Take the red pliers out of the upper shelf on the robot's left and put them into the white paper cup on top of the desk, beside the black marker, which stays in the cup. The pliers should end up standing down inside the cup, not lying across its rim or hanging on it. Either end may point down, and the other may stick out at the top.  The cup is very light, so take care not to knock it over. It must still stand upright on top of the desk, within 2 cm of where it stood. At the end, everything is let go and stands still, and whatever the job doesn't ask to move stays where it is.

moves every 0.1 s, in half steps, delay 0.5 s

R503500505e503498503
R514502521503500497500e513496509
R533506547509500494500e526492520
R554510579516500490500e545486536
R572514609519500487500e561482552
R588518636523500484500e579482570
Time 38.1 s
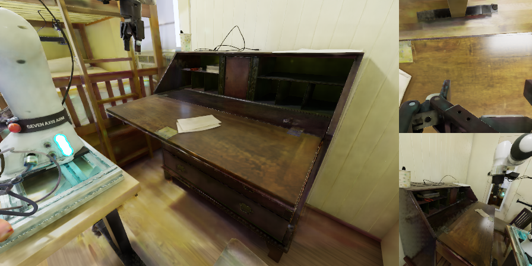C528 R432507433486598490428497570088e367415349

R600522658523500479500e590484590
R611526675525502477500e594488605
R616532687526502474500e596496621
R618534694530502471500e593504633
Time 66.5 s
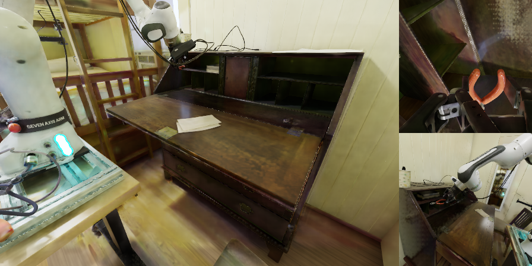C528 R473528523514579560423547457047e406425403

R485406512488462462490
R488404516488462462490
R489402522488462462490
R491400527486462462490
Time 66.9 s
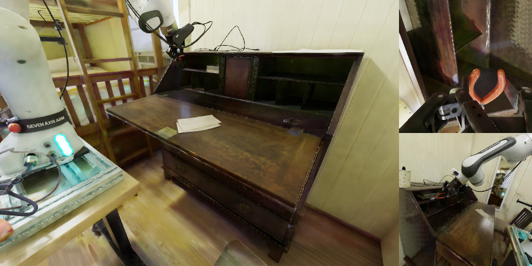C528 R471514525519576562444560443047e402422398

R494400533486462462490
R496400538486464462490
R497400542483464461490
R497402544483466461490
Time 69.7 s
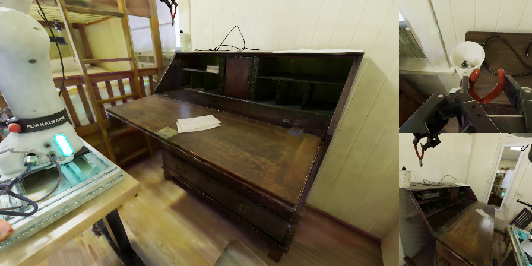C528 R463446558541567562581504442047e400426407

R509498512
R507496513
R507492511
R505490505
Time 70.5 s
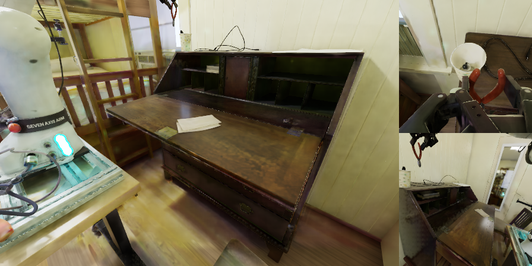C528 R463447561542568561582500443047e401428410

R499502496
R499502496
R499502496
R499502496
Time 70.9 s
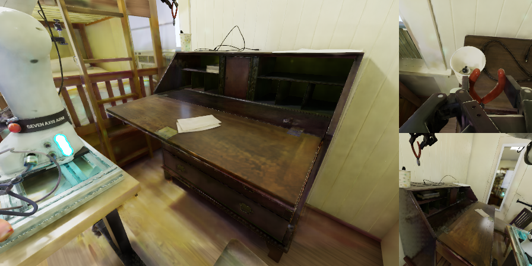C528 R464446562543567561582500442047e401429412

R499502496
R499502496
R499502496
R507502513505506495490
R518502530510512491490
R528500552519518485490
R537500575524522481490
R541498591527522478490
R541498599529522478490
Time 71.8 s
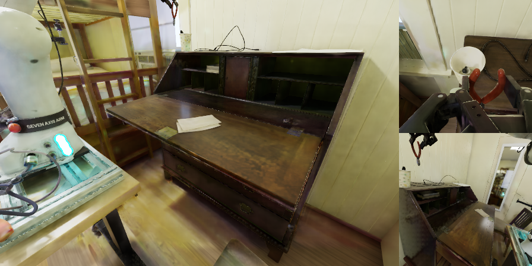C528 R464446562543567560581500441047e401429412

R538504597527520478490
R535510592525518479490
R530524581522514480490
R525536570518512483490
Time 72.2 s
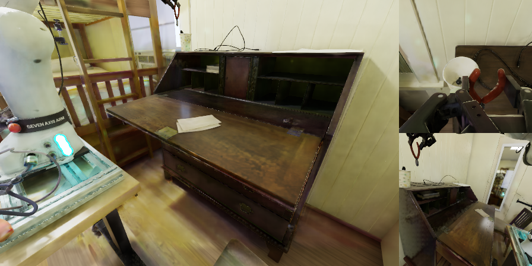C528 R468447565554560559574498433047e400432416

R522548558515508486490
R520556551513504488490
R520562542512502491490
R519562534509500494490
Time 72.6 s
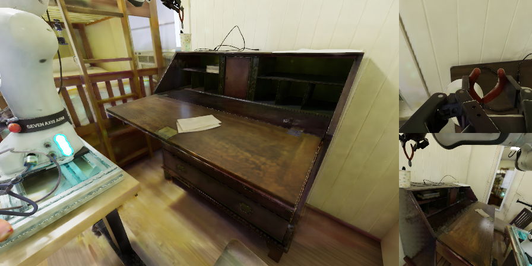C528 R473450575566549557566498425047e401442426

R513542526507498496490
R510536522507496496490
R509530518507496496490
R508532516505496497490
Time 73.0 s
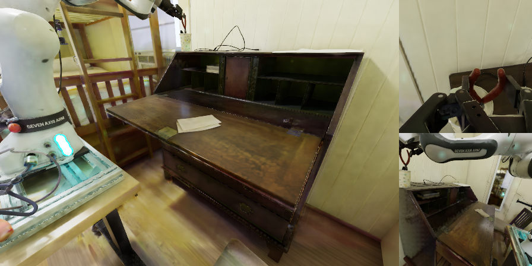C528 R475459582572542555561498421047e401452433

R506528513
R503528512
R503524510
R503524510
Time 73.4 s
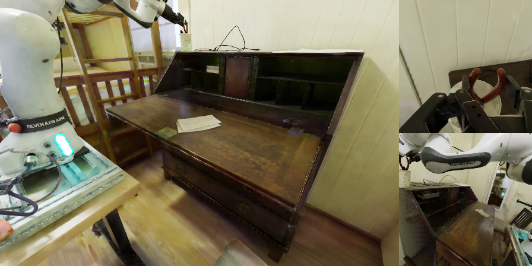C528 R477467584573540555560499420047e401456436

R503524510
R502520508
R502520508
R502522508
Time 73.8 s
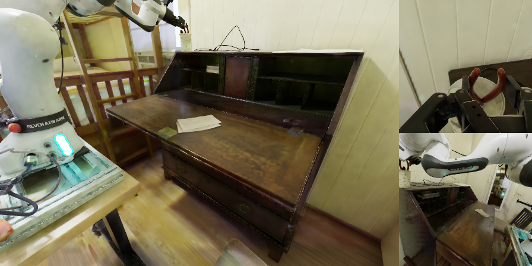C528 R478471585574539555560499420047e402457436

R502518508
R502514506
R502510506
R500508506
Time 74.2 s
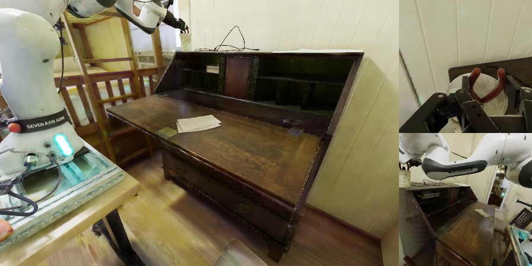C528 R479473586574539555560499420047e402458437

R500506506
R500506506
R501506504
R501506504
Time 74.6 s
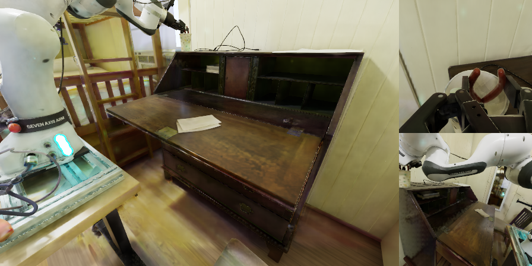C528 R479475586574539555560499420047e402459437

hold
hold
hold
hold
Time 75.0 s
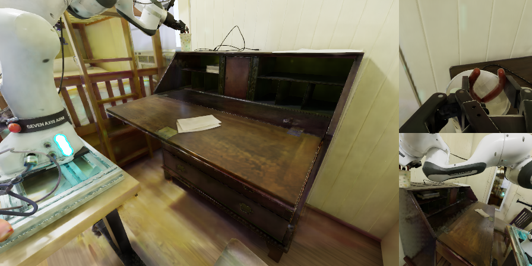C528 R479475586573539556561499421047e402459437

hold
hold
hold
hold
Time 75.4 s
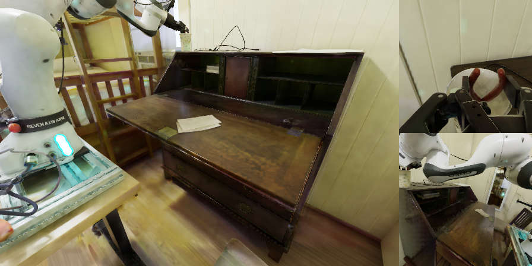C528 R479476587573538557562499421047e402459437

hold
hold
R502498499500500500515
R502498499500500500515
R502498499500500500515
R500498500500500500508
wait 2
R498504501
R498504501
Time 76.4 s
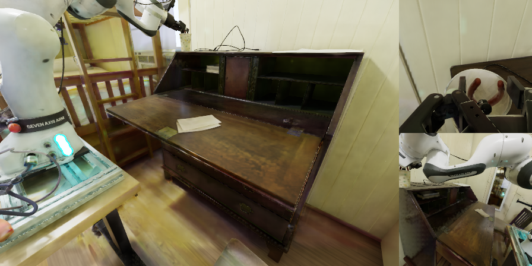C528 R479476586573538557562500421058e402459437

R498504501
R498504501
R498504501
R495494495
R490484492
R479460483500500500508
R469436475501500502508
R455412462499502502524
R448400452497502503518
R446402444495504503515
R447410440493504504506
